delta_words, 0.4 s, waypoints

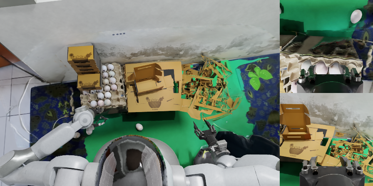R 337 1096 199, -17 60 78, 98 0 21, 60. L -264 1233 308, 3 91 41, -98 11 -17, 59. Camera 1478, 1 95 32, 100 -1 0

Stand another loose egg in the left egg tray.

R right 0 open 1 L right 121 down 65 near 42 tipnear 21 ccw 14 tipright 11 open 3
